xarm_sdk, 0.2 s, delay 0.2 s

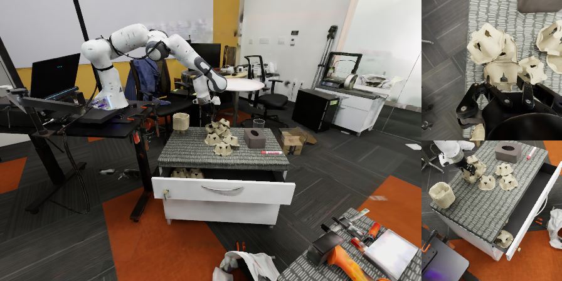R 608 135 72, 24 4 -97, 21 -98 1, 73. Camera 817 -1062 598, -15 87 -47, 99 17 0
arm.set_servo_cartesian([608.5, 135.1, 72.5, 179.6, -14.0, 12.2])
arm.set_gripper_position(700)

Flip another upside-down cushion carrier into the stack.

arm.set_servo_cartesian([596.2, 134.4, 107.5, 183.8, -18.5, 16.6])
arm.set_gripper_position(696)
